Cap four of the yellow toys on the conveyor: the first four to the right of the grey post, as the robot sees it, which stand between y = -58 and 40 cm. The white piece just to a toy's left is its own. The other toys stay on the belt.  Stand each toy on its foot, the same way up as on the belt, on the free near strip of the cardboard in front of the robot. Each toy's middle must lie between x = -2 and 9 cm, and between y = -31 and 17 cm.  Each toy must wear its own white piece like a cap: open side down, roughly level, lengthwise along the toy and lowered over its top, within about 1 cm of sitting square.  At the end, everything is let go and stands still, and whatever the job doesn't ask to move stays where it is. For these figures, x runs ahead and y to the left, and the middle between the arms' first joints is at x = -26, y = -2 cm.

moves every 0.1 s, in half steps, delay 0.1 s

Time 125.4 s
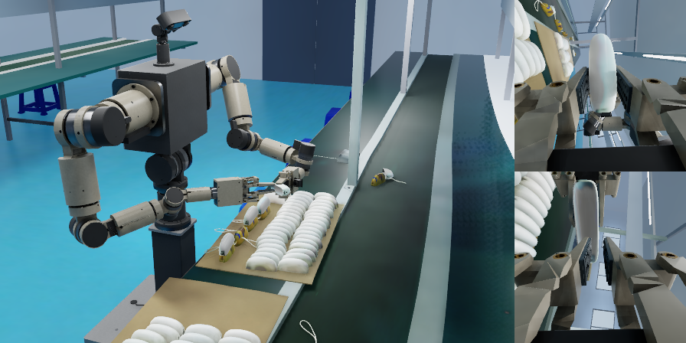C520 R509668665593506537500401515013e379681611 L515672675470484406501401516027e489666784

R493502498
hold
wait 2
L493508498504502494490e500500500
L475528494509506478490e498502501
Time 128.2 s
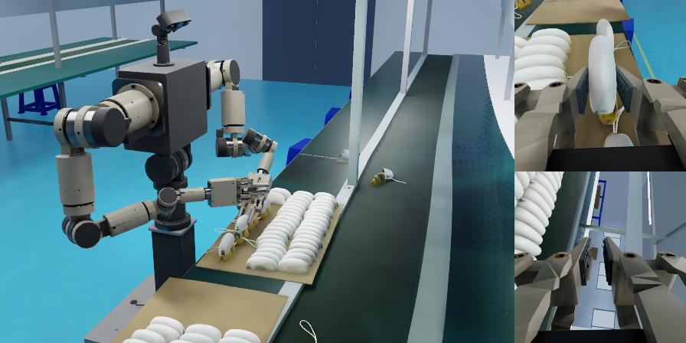C520 R506668664593506537500401515013e375680609 L486702671471555422406498534027e482674789

L494514502
L500520500
L500518500
L498516501
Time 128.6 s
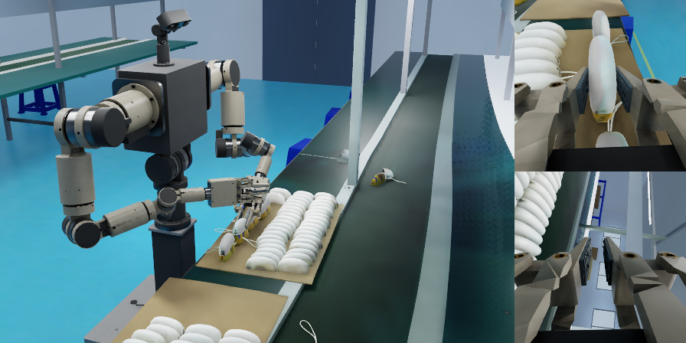C520 R506668664593506537500401515013e375680609 L485705671471555422406498534027e482675791

L498508501500500500526
L500502500500500500526
L500500500500500500522
L500500500500500500506
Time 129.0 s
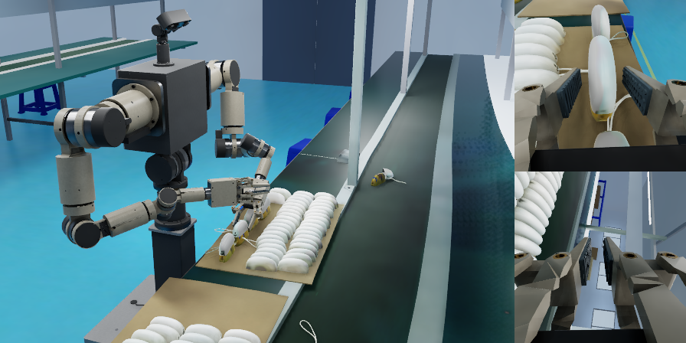C520 R506668664593506537500401515013e375680609 L484707671471555422406498534049e481675791

hold
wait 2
L500488500
L500476500
L500472500
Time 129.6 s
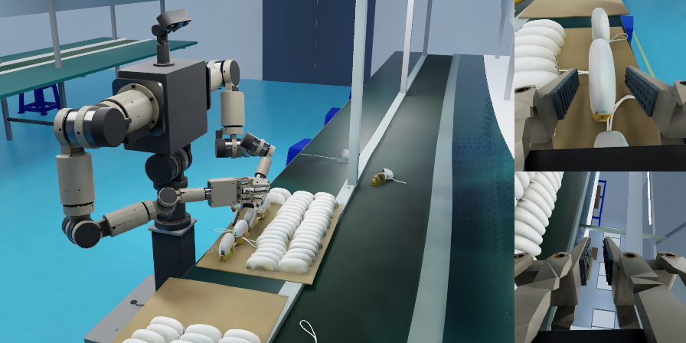C520 R506668664593506537500401515013e375680609 L484704671471555422406498534051e482675791

L500472500e515494501
L500474500e515494501
L502474499
L502472499
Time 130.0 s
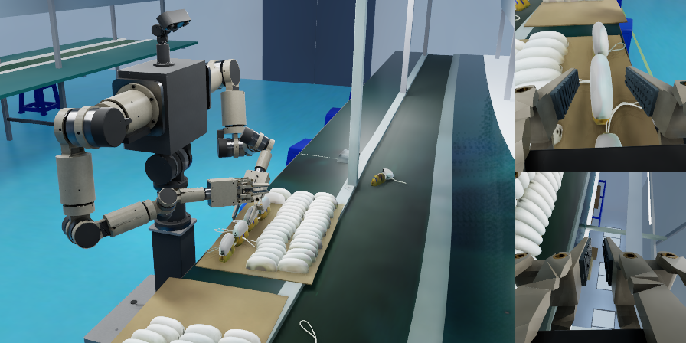C520 R506668664593506537500401515013e375680609 L484699671471555422406498534051e484674791

L500472500
L499472498
L499472498
L500484500
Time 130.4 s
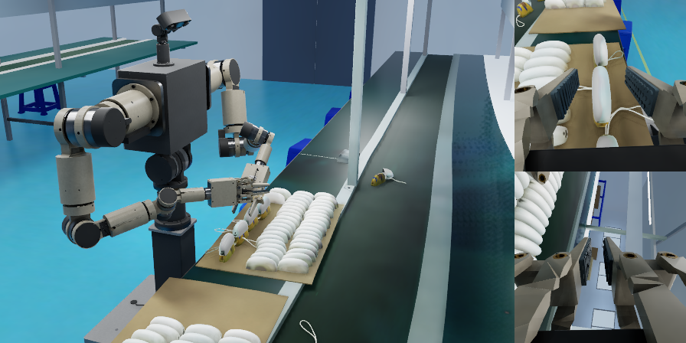C520 R506668664593506537500401515013e375680609 L485693671471555422406498534051e485673790

hold
hold
hold
hold
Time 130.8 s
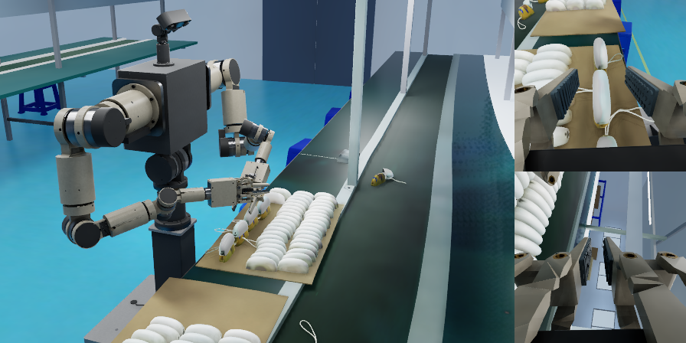C520 R506668664593506537500401515013e375680609 L485692671471555422406498534051e486672789

hold
hold
hold
hold
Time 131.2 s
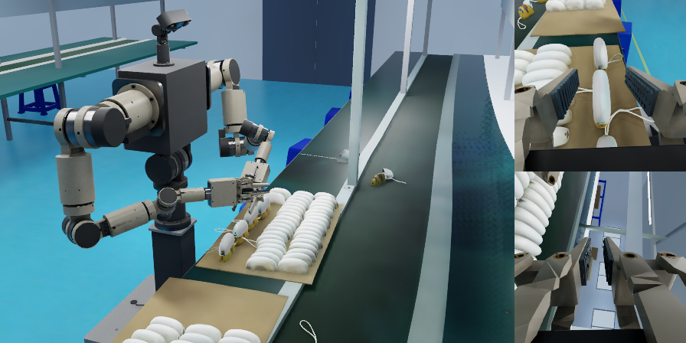C520 R506668664593506537500401515013e375680609 L485692671471555422406498534051e486672789

hold
hold
hold
hold
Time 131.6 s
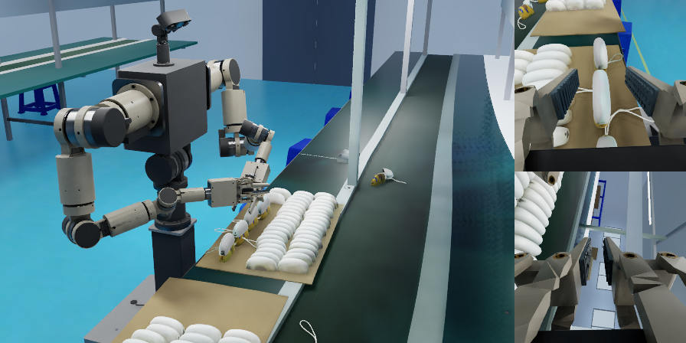C520 R506668664593506537500401515013e375680609 L485692671471555422406498534051e486672789

hold
hold
hold
hold
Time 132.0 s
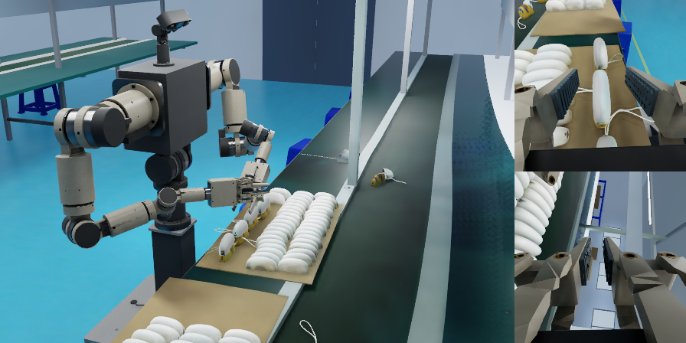C520 R506668664593506537500401515013e375680609 L485692671471555422406498534051e486672789

done
